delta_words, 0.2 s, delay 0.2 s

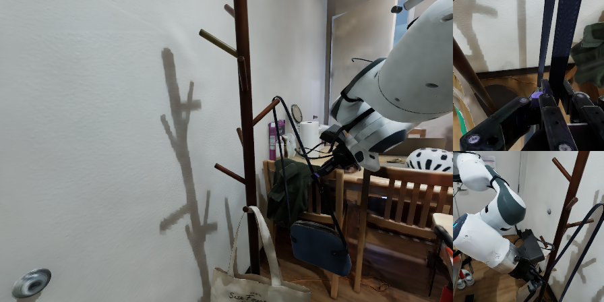R 313 300 683, -49 70 52, 68 -7 73, 15. Camera 502, -2 24 97, 100 10 0

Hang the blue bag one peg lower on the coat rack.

R left 14 down 18 away 59 tipnear 1 ccw 14 close 15
